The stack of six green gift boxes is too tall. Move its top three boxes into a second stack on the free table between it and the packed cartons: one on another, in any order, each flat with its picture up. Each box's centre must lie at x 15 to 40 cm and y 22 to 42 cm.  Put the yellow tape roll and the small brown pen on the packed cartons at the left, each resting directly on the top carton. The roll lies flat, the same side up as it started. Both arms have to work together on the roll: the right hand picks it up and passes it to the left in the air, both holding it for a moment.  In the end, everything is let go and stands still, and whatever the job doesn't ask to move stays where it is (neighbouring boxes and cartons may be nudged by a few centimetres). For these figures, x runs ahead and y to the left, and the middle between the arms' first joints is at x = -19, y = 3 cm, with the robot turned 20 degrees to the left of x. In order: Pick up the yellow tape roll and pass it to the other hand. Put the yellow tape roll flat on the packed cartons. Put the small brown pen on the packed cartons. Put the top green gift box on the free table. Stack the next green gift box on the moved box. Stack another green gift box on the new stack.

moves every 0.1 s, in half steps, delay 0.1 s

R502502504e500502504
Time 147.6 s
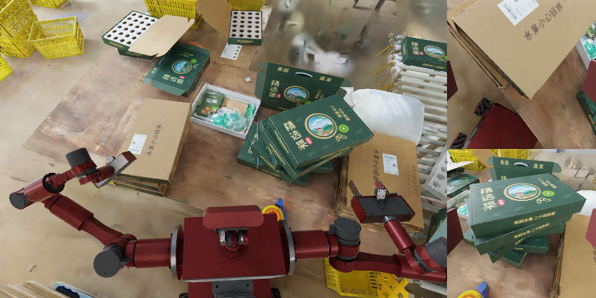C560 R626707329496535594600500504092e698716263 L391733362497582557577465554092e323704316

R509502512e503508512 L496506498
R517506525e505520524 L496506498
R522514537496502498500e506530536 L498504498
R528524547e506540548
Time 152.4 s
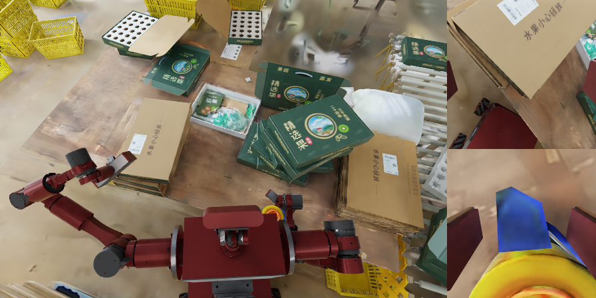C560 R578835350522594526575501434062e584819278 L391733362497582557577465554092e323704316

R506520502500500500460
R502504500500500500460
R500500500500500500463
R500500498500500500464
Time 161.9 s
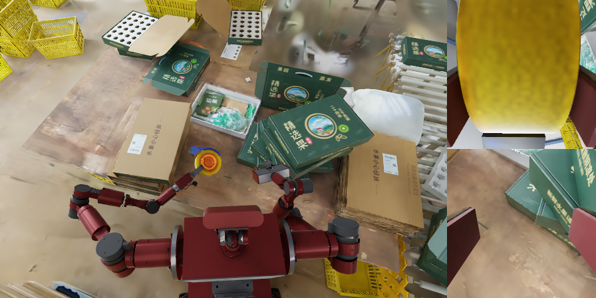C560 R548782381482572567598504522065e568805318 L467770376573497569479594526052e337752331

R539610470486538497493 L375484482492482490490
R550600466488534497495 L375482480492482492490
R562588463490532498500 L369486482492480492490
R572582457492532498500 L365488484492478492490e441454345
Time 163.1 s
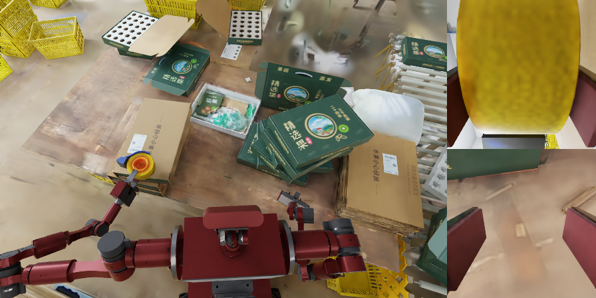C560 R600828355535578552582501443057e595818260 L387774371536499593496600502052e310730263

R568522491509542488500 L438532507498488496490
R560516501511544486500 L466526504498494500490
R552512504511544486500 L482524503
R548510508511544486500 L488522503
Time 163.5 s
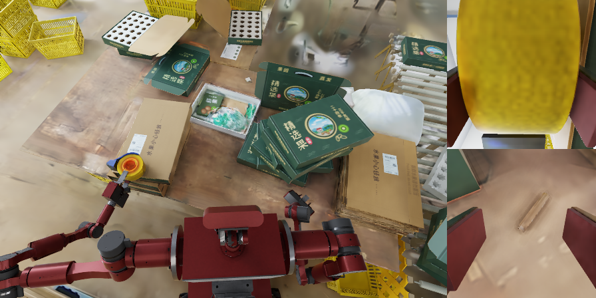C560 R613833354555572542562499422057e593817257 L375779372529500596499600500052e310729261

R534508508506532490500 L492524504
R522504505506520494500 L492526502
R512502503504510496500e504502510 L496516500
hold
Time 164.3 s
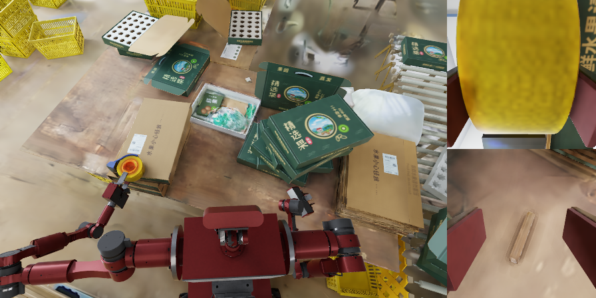C560 R622834355570564531540501408057e588818263 L372785373529500596499600500052e310731264

R526540507500522500488 L500500500500500500525
R522538507498518500489 L500500500500500498514
R514532505498512500491
R508528502500506500492 L493494478
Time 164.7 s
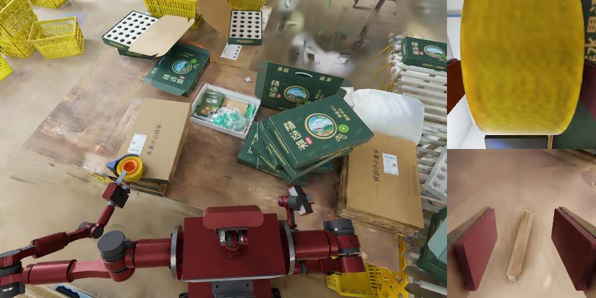C560 R626842356573565522528501404040e587819267 L372785373529500596499600501077e310730263

R502526500500500500494 L486488455
R500514500500500500466 L488468461
R500502500500500500467 L493450474
R500500500500500500492 L498458496
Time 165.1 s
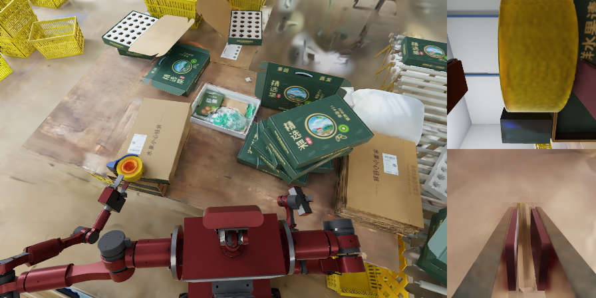C560 R626846356573565521527500404009e587819267 L371781367529500596500600500077e310726257

L503470516
R500500500500500500495 L509484528
R500500500500500500492 L510494537
R500500500500500500492 L512498541
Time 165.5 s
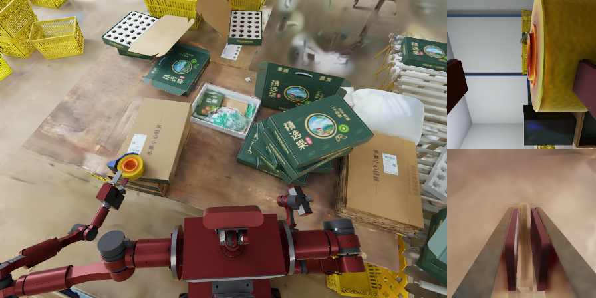C560 R626845357574564521527501404009e587819267 L372774369529500596500600500077e311725254

R500500500500500500492 L512500541
L512500537
L510498535
L498494494
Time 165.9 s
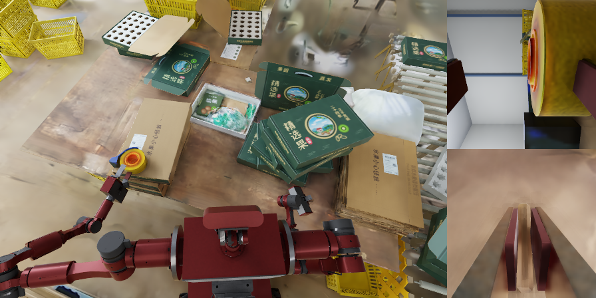C560 R626845357574564521527501404009e587819267 L374774377529500596500600500077e310728260

L488488455
L477484431
L472482415
L475486429
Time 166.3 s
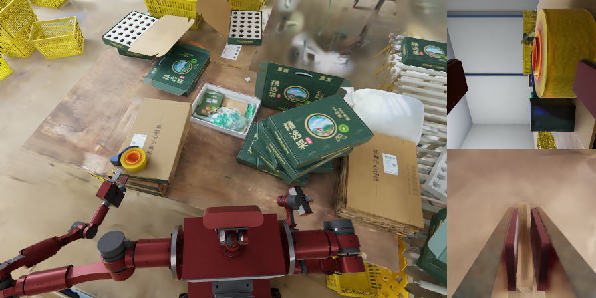C560 R626845357574564521527501404009e587819267 L371771368529499596500600501077e311723251

L484490451
L493496476
L496500494
hold
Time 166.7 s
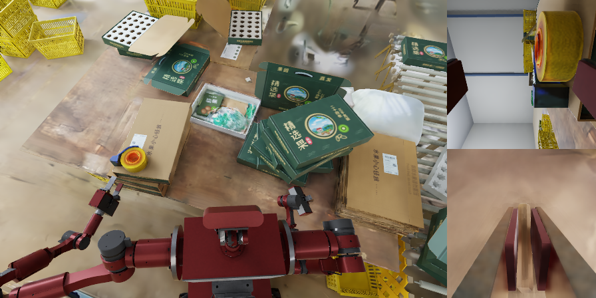C560 R626845357574564521527501404009e587819267 L369770359529500596499600501077e313717242

hold
hold
R496478494500494502492
R495458488500488502492
R474462491500476500492
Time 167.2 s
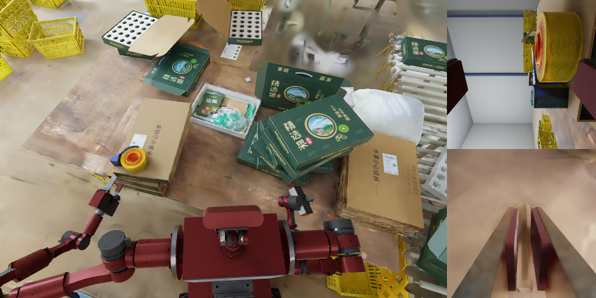C560 R626844356573565522529501404009e588818267 L369770359529500596500600501077e313717242

R450470498500466498492
R416490508502452492492
R387506517505438488492
R387510517502440490492
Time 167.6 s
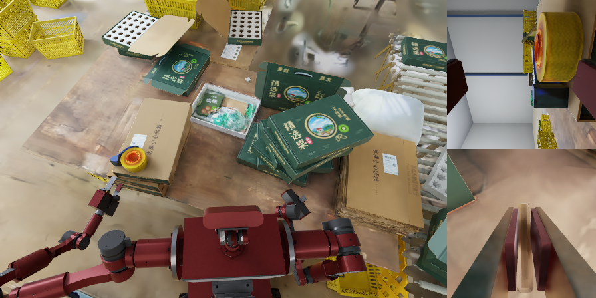C560 R611838357564562546558501418009e592817255 L369769359529499596500600501077e313717242

R395508517502446490492
R399498521504450492492
R399492523502454494492e532504507
R395484529502458496492
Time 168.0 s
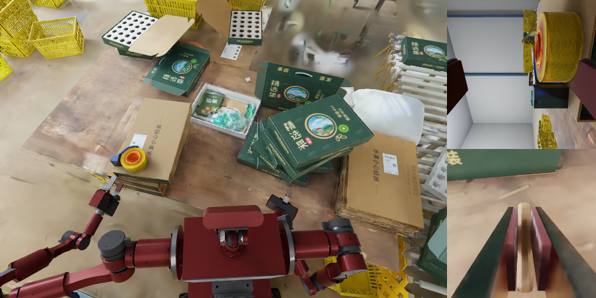C560 R588838361544557569586497448009e599816249 L369769359529499596500600501077e313717242

R390476537502460498492
R386466543502462498492
R382458549504464500492
R375450554502468502492
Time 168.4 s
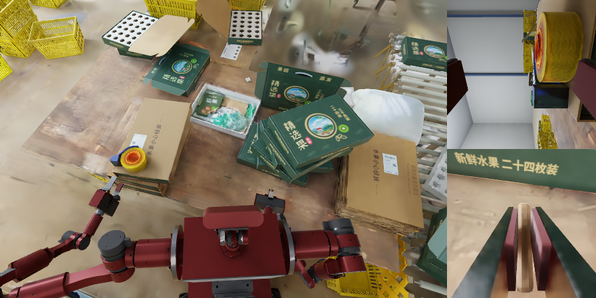C560 R563832369522555580597496476009e598819258 L369769359529499596500600501077e313717242

R369442558502470502492
R371436560502474506492
R377436561500476506492
R380438553500476504492
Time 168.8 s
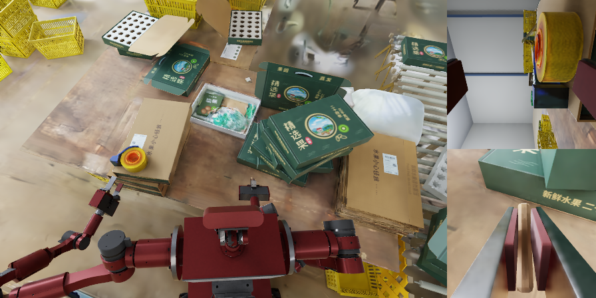C560 R535820381502555584600498499009e584819274 L369769359529499596500600501077e313717242

R380442547500476504492
R380444541500474502492
R378444535500474502492
R379448529498474502492
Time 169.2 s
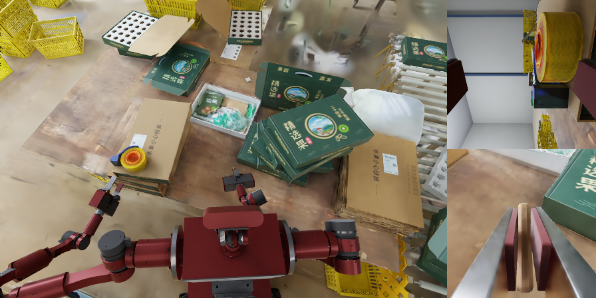C560 R509808391485555582598499518009e569815291 L369769359529499596500600501077e313717242

R381450525498474500492
R381452519498472500492
R381456513498472500492
R380456507498472500492
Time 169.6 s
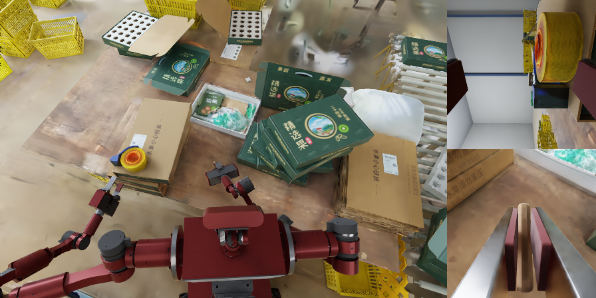C560 R483799395469557576592500538009e556806305 L369769359529499596500600501077e313717242

R376458502498470500492
R374460500496470498492
R376460496496468498492
R374460492498468498492
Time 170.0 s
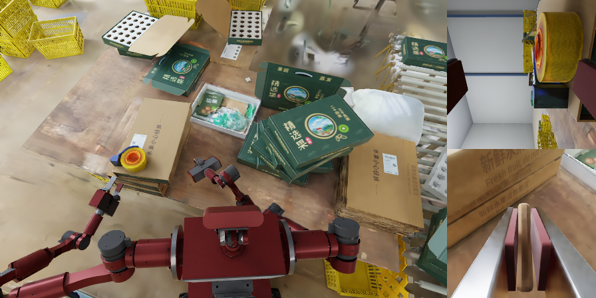C560 R456791396453560565581500558009e544794315 L369769359529499596500600501077e313717242

R374462492498470498492
R374462492498468498492
R376460492496468498492
R396470493498474498492
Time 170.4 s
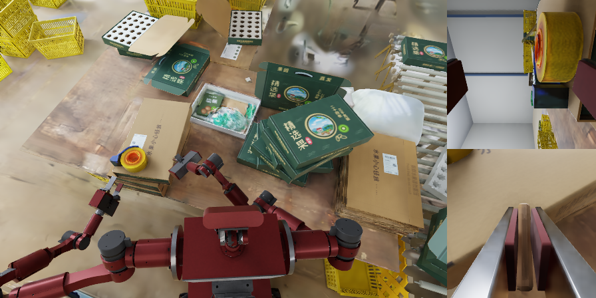C560 R429783394441562551565500576009e534777324 L369769359529499596500600501077e313717242

R414478494500480498492
R446494498498488498492
R472502501e480472489
R486516501e485490481
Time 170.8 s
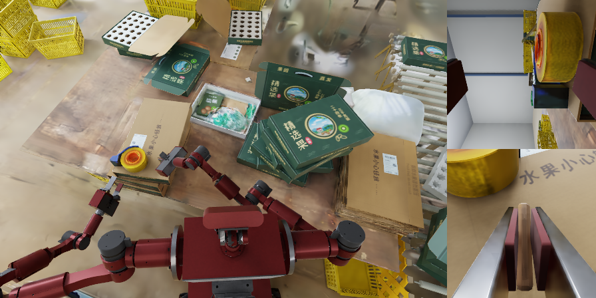C560 R414780393436564542555500584009e527762329 L369769359529499596500600501077e313717242

R488522497500498500492
R490524502
R492524504
R496514502
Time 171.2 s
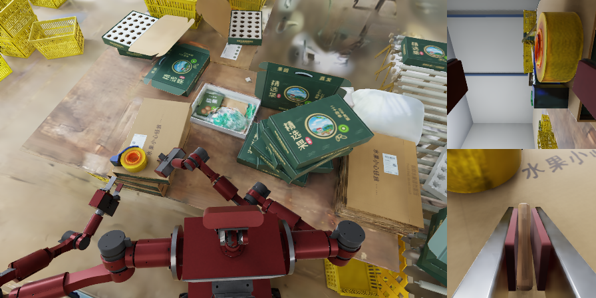C560 R411785394435564542554500584009e525761327 L369769359529499596500600501077e313717242

hold
hold
hold
R500500500500500500526
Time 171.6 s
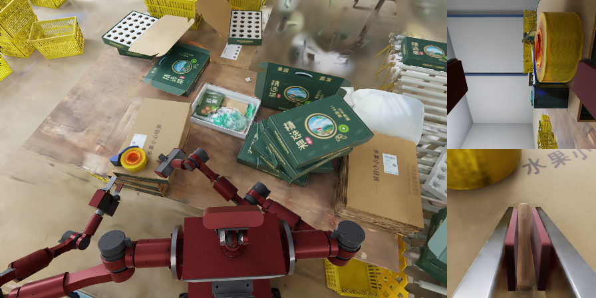C560 R411787394435564541554500584009e525761327 L369769359529499596500600501077e313717242

R500500500500500500526
R500500500500500500509
hold
hold
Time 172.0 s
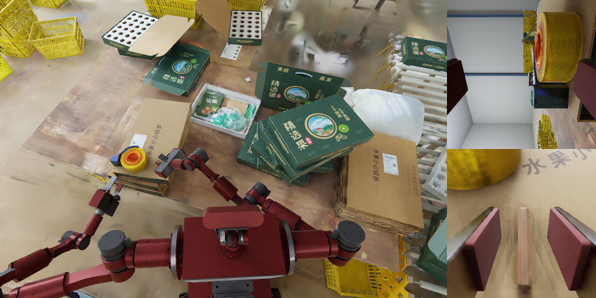C560 R411786394435564541554500584034e525762327 L369769359529499596500600501077e313717242

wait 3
R506482496
R512462493
R519452487
R525448483
R535444478e495514478
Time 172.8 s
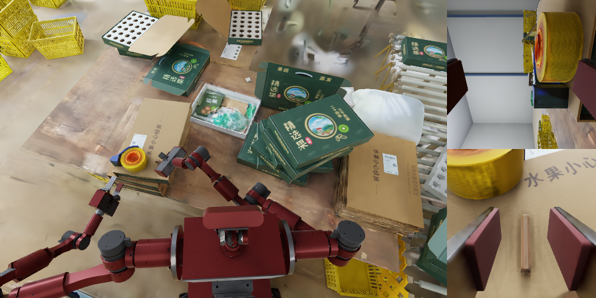C560 R414777391435564541553500584034e525762326 L369769359529499596500600501077e313717242

R541444474e493516472
R531458477
R523472487
R512486493
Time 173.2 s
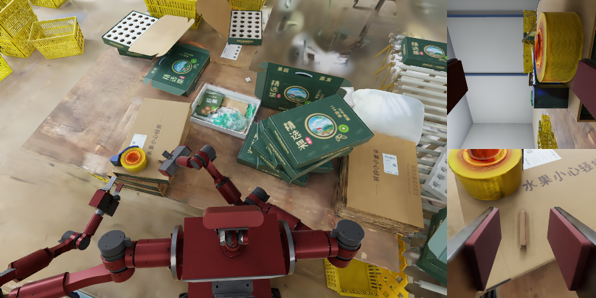C560 R421767387435564542554500584034e525765323 L369769359529499596500600501077e313717242

R502498498
hold
hold
hold
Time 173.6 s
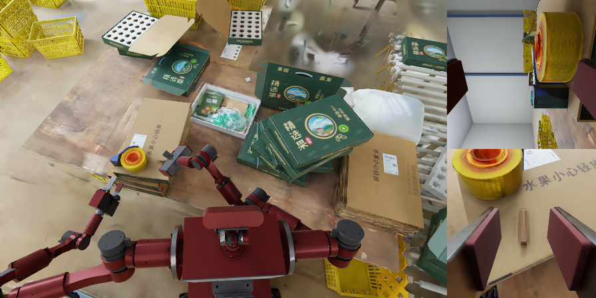C560 R422766386435564542554500584034e525766322 L369769359529499596500600501077e313717242

hold
R522492509502504504500 L516500505
R543484514506508506500 L530498507500504500500
R573476525510516510510 L548496512500508498500
R595468532511520517510 L561496515500508498500
R616464539513524519511 L577494519498512496500
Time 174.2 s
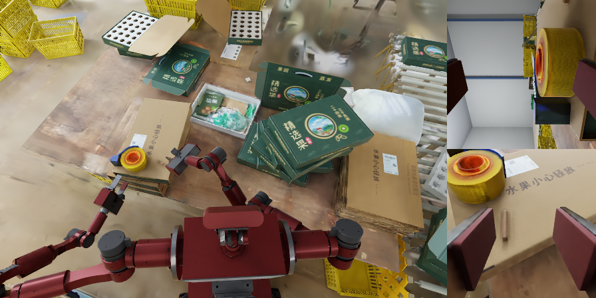C560 R431762390435558549559499581042e528772321 L375769360532499595500600501077e312719245

R630458544515528521509 L589492524498514496500
R632458546515528521511 L597490524500514496500
R632458546515528521509 L601490525500514496500
R630456540515526521511 L601492525498514496506
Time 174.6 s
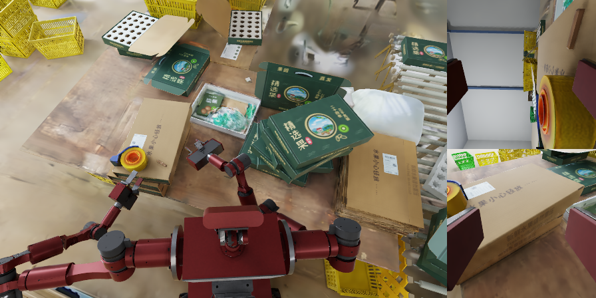C560 R461751400439539569575502566062e538787318 L396767366541499591502600500077e310728260

R629458536515526521509 L601492525498514494506
R631460530515524523511 L601492525498514496500
R631462524513522523509 L601492523498514496500
R633460518513520525509 L603490523498514496500
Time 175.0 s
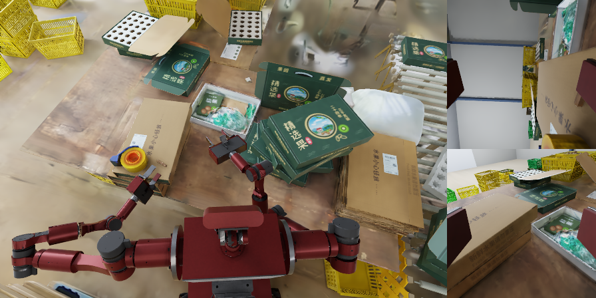C560 R490741407449521583586509551080e548796316 L418766371550499586504600499082e312739282

R636460512515518525507 L603490521498516496500
R638462504513516525500 L603490521498516496500
R638462500513514527500 L603488521498514496500
R642462494513514529500 L603488519496514496500e560540597
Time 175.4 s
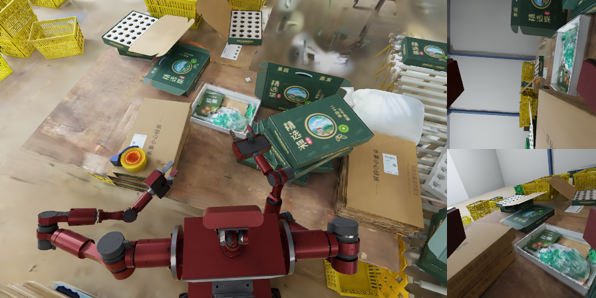C560 R520732409458503591589522541088e559803314 L440764376560499580507600497082e320748306

R643464488513512529500 L603488519496514498500e564536591
R643464480515510529500 L603490519496512498500
R647464477515508529500 L603488519498512498500
R653468471513508529500e588526492 L603488515498514498500
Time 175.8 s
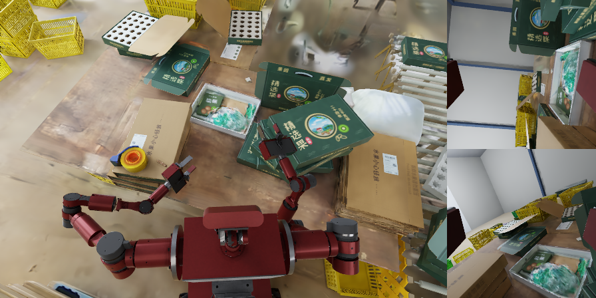C560 R551724406467484593585538537088e572810311 L462762380567500574508599493082e334754327

R656468467513508531500 L601486517498514498500
R653474471511508533500 L601486517498514498500
R653482473507508532500 L601486517498512498500e579504562
R649490475505508532500 L603486517498512498500e582504554
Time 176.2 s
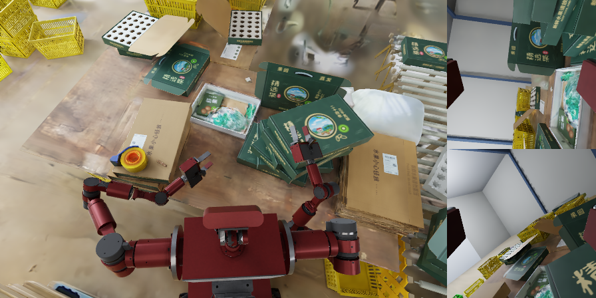C560 R585717400478469593575555536088e589814308 L484759384574500568508599491082e351753344

R643494476503508532500 L603488515496514498500
R639504480498508534500 L598486512496512498500
R637510484496508534500 L594486512498510498500
R631518488494510534500 L594486512498512498500
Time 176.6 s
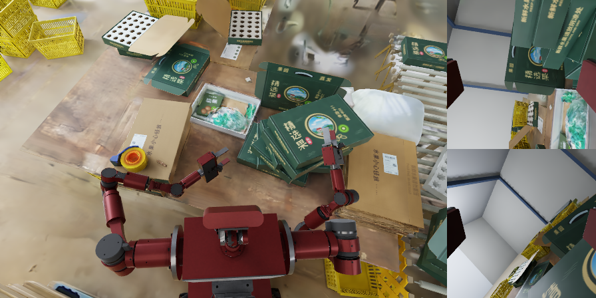C560 R613716395491464593563570533088e598815306 L503757388579501562509599488082e366752354

R627524490490510534500 L591486514498512498500
R624534494488508536500 L591486514498510498500e573500521
R622540495486508535500 L594486512498510500500e575502517
R628548498482508537500 L594486510498510500500
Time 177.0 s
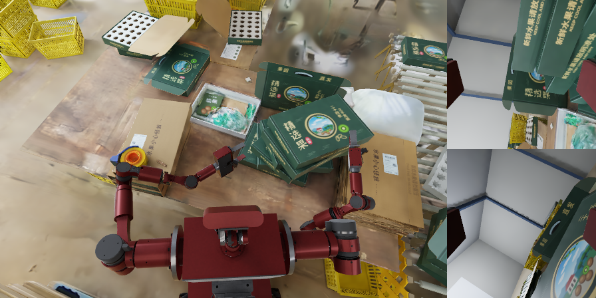C560 R641722393506471595543587524088e606815308 L522754391583500555509599486082e383750360

R636552498480510541500 L592486510498510498500
R632556498480510541500e562478535 L592486512498510498500
R628558498480510537500e563474531 L592486512496510498500
R592560500487506527500 L590486512496510498500
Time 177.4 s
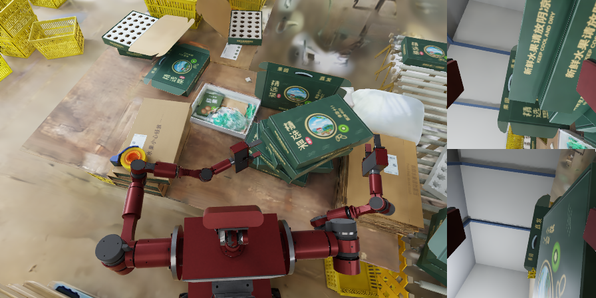C560 R673736393520492598511599506088e619811313 L545751395588501548509598482082e401749363

R558560503491504516500 L588486510498510500500
R530570505496502508500 L572488507500508500500
R510576506 L560490505500508498500e553520488
R502564504 L542494504e539520490
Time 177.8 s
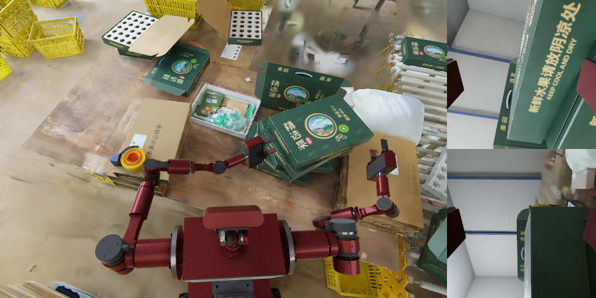C560 R685750394523499597501600501088e620811312 L562748398591501542508598481082e415748363

R500548504 L530498501
R500524502 L516498501
R500506500 L504498498
hold
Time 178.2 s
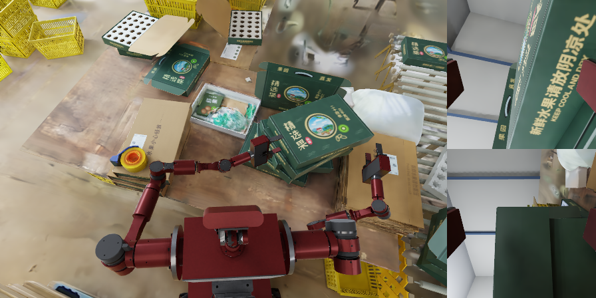C560 R685759395523500597500600500088e614814308 L567748398591500541509598480082e421750361

hold
R497500520
R494500540
R494498550
R493498556
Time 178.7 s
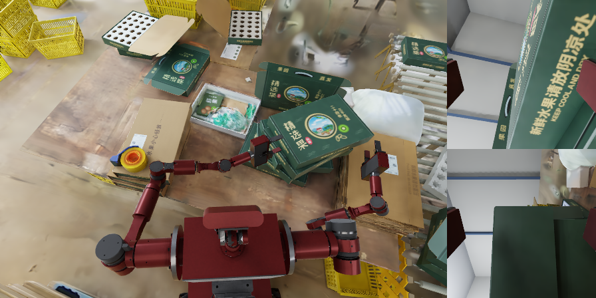C560 R684758400523500597500600500088e613813311 L567748398591500541509598480082e421750361

R496498546
R501498532
R505500526
R507500526
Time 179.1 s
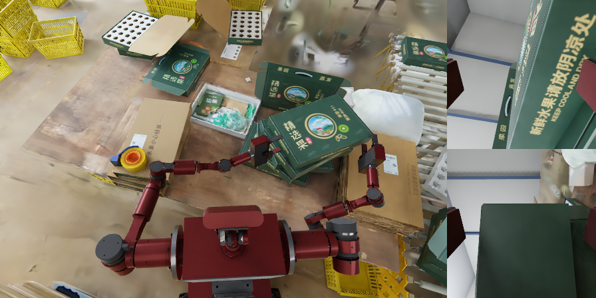C560 R684758409523500597500600500088e611811317 L567748398591500541509598480082e421750361

R503498514500500502460
R500498502500500502460
R500500500500500500460
R500500500500500500460
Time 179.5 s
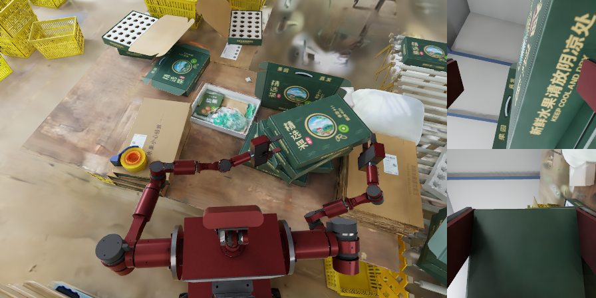C560 R684758412523500597499600500066e611810319 L567748398591500541509598480082e421750361

R500500500500500500460
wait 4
R500492502498500500490
R500486502494500498490
R500470504490500496490
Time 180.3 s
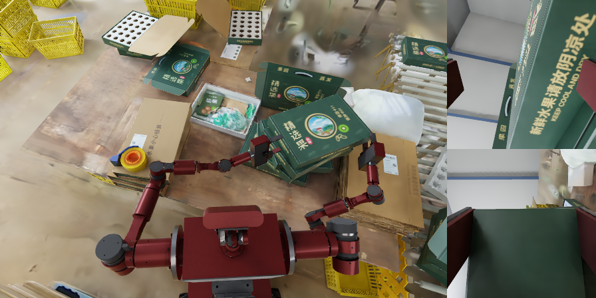C560 R684758412523502597500600498066e613809320 L567748398591500541509598480082e421750361

R498458506486500493490
R498450508482500493490
R496446510482500493490
R495448512484500493490
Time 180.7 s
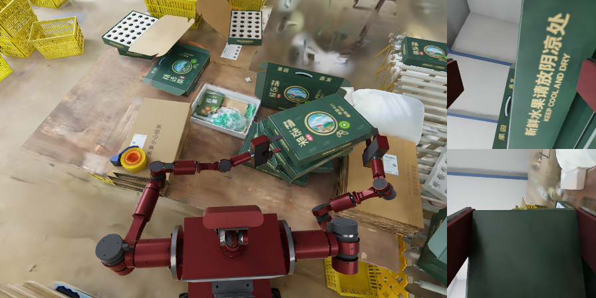C560 R684749413523512596505599486066e623804327 L567748398591500541509598480083e421750361

R497454512484500493490
R498466510490500496490
R498478506494500498490
R498488502
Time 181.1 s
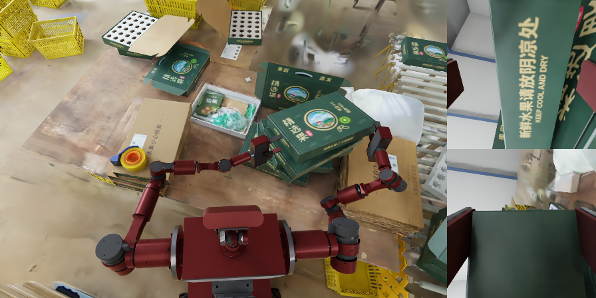C560 R683741416524521595509597477066e632796334 L567748398591500541509598480082e421750361

R500494500
hold
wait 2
L516506511498500500500
L531512519
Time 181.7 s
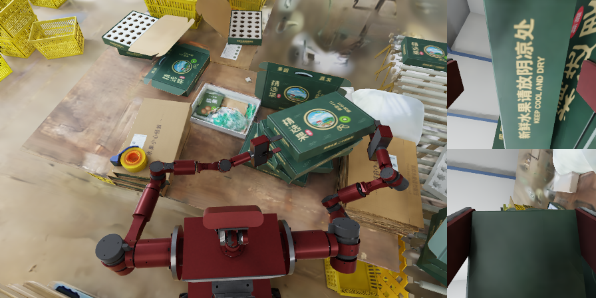C560 R683740416524522595510596476066e633795335 L568748399591500541509598480082e422751361

L533510516
L531506513
L530502511
L528500509
